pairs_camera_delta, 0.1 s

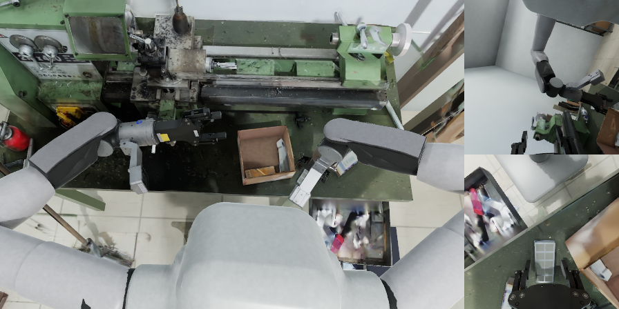R 233 55 966, 0 31 95, -80 -56 18, 54. L -33 -62 711, 99 -9 -11, 14 62 77, 54. Camera 971, 0 -31 -95

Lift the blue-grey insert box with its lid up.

R: position x=-1 y=+6 z=+12 rotation rx=-0.2 ry=+0.1 rz=-0.1 grip=-1 | L: position x=+0 y=+0 z=+0 grip=+1
